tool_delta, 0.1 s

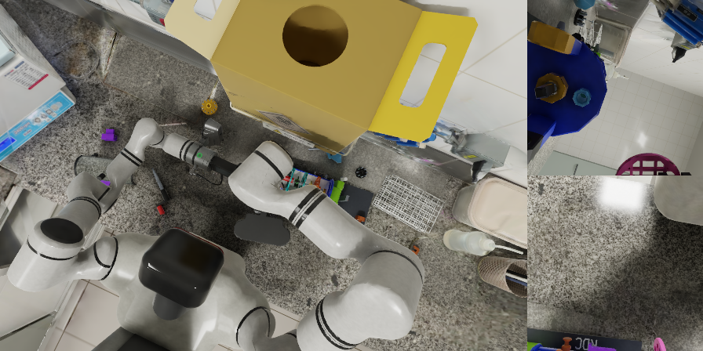R 0 737 26, 0 100 -9, -98 2 19, 21. L -8 746 59, 90 -11 -42, 5 -94 34, 14. Camera 933, 0 99 11, 100 0 0

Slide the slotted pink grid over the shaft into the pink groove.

R501499502500500500499 L500500500500500500486
